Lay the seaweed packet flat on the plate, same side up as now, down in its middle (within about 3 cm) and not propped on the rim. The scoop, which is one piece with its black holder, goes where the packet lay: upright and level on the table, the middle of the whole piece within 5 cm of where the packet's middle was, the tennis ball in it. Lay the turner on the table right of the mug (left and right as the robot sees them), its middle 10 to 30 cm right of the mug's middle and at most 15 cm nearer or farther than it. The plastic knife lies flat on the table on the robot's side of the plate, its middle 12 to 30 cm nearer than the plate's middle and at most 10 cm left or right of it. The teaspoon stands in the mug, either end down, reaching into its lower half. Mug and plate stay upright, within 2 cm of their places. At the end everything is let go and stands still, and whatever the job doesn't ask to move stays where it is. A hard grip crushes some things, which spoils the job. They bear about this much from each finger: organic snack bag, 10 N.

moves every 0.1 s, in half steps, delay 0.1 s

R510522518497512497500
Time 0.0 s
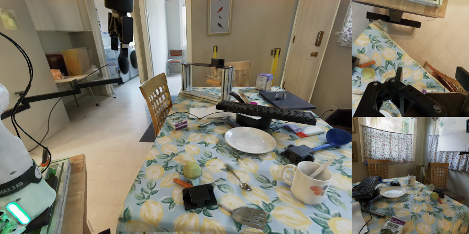C526 R456516390477597505447483583088e366453331

R519544537496522493500
R526558550494528491500
R530568557493534490500
R532570558493536490500
R532566556493536490500
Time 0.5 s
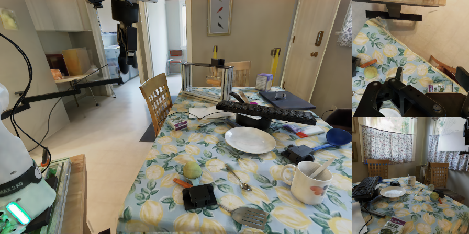C526 R460525398483598505459489591088e369452333

R533566554494538489500
R535568553494540489500
R533564548494538489500
R536566548493538490500
R538566550492538489500
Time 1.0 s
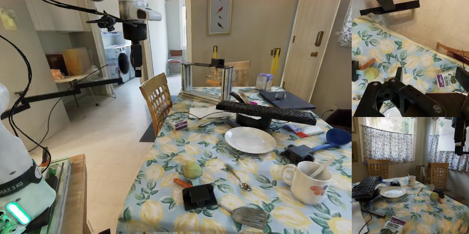C526 R465538409491599505480494598088e374451339

R539564546492536489500
R540566547490536487500
R543568547490538487500
R541566544490536487500
R540566547490536487500
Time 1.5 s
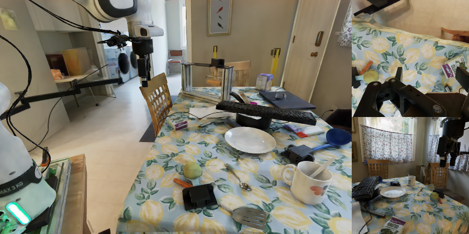C526 R471550419498600501503499600088e382451345

R543566550490536487500
R545562551492536489500
R547562557492536489500
R550562560492536489500
R549560559493536490500
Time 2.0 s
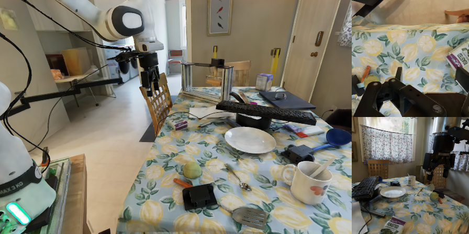C526 R475563428505600495525503597088e393453353

R549562561493536490500
R550564566494538489500
R547562566494536489500
R546564570494536489500
R546566570493536487500
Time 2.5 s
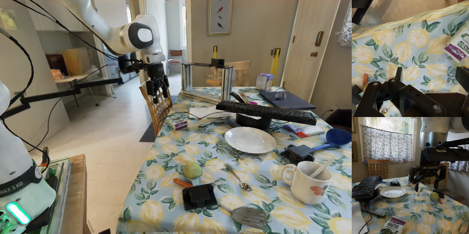C526 R482575438510599490546505589088e406458361

R546564567493534490500
R547566566492536489500
R550568566492536489500
R547564560489536489500
R547566560489536489500
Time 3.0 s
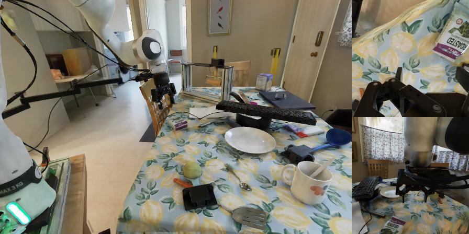C526 R487588449514598485565503576088e418467372

R547566560487538487500
R546560556489536489500
R546562556487540487500
R545558551487540487500
R541548544486536489500
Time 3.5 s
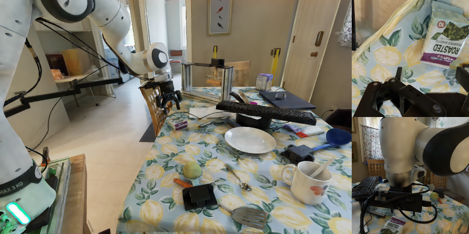C526 R492600459515596477581502559088e425479384

R536544537489526491500
R531538529490516493500
R528534520492510494500
R525528514493508496500
R521520510493506496500
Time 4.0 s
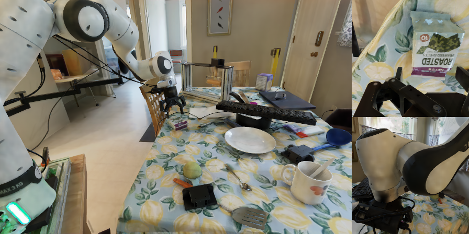C526 R496609464515595473587501550088e428490392

R518516510493506496500
R515512507493506496500
R515512507493504496500
R514512506493504496500
R513510504493504496500
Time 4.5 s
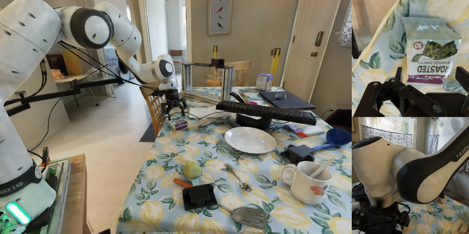C526 R497612466515595472588501548088e429494394

R511504500493504496500
R510500499494502497500
R510496499494502497500
R509494497494502497500
R509494497494502497500
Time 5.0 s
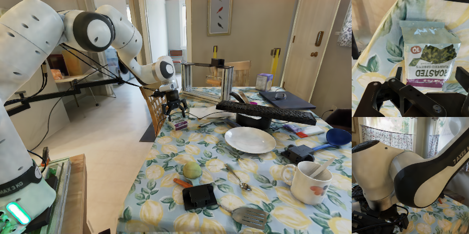C526 R498613466515595472588501548088e430496395

R509496497
R504498499
hold
hold
hold
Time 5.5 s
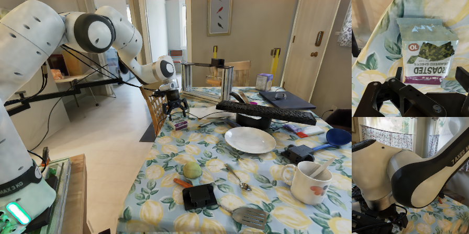C526 R498613466516594469588500547088e430497396

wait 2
R500510500
R500520500500498500500
R500526500
R500528503
R501526504
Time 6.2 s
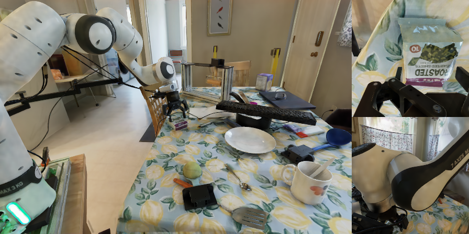C526 R498615465515594468588502547088e430498396

R503524509504496499500
R504524510504496499500
R506522511504496499500
R506518511506496497500
R506512511506496497500
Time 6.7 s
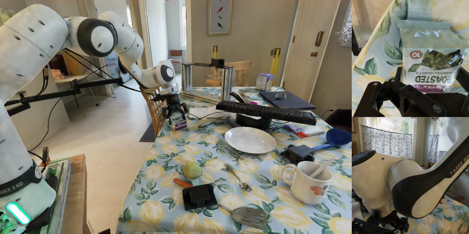C526 R498619465516593467588502548088e430500397

R506508511507498499500
R504506510506498500500
R504504510506498500500
R504506510506498500500
R503506509
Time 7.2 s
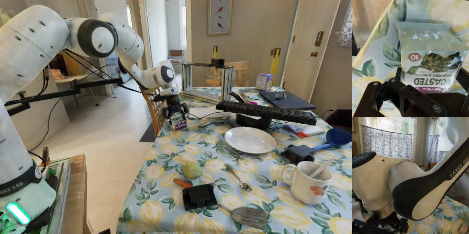C526 R498619466517593468587501548088e430500397

R501504504
hold
hold
hold
hold
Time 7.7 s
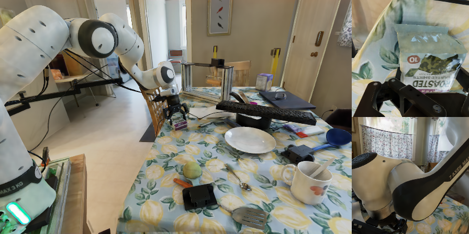C526 R499620467517594470587500549088e430501397

R497500497
R497500497
R497500497
R497500497
R497500497
R496500499500500500489
R496500499500500500489
R496500499500500500492
R496500499
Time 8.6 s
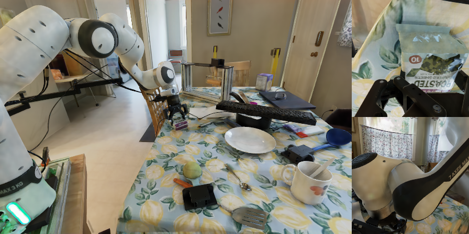C526 R499620466517594470587500549077e430500397

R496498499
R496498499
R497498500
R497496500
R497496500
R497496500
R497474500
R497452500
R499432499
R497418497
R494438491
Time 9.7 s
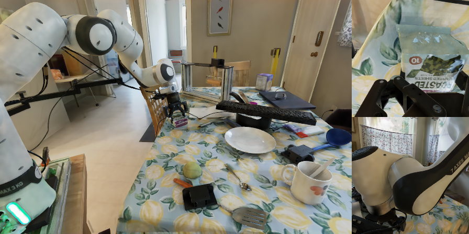C526 R500613468518594472587498549077e430498396

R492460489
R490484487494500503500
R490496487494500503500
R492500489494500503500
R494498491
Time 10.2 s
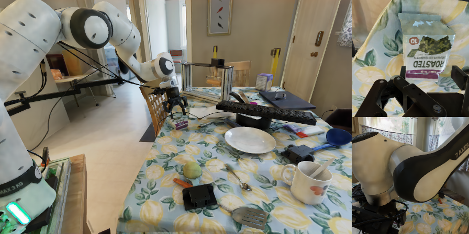C526 R499609467518594472587499549077e428494395

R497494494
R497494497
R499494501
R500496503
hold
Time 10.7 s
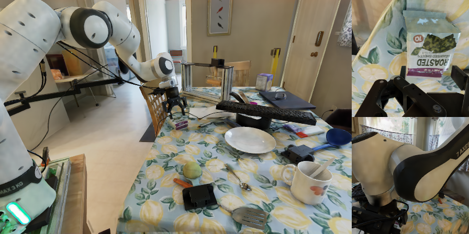C526 R498608466517594470587500549077e428494395

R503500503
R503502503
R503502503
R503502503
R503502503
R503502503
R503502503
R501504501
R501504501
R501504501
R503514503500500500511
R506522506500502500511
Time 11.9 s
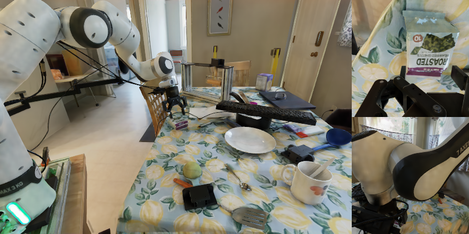C526 R498608466517594470587500549080e428494395

R506526509500502500508
R506528509
R507526510
R507524510
R507522510
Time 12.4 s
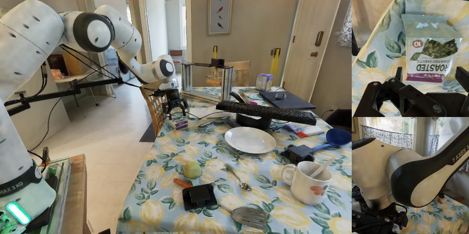C526 R498612467516594469587501549088e429497396

R507518510
R507512507
R507506507
R507504504
R507502504
